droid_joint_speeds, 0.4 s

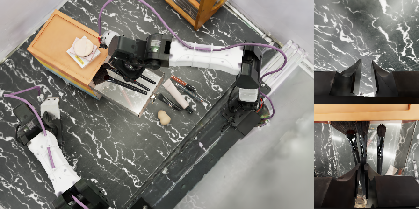R joints 36 104 101 -56 -1 26, 340 -39 193, 41 30 -86, 23 -95 -22, 11. L joints -6 111 91 -63 5 34, 368 271 90, 12 -10 -99, -65 -76 0, 20. Camera 46 119 1264, 14 -15 -98, -71 -70 0

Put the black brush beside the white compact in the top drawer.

[0.00, 0.00, -0.01, 0.01, 0.00, 0.00, 1.00, 0.00, 0.00, 0.00, 0.00, 0.00, 0.00, 0.79]
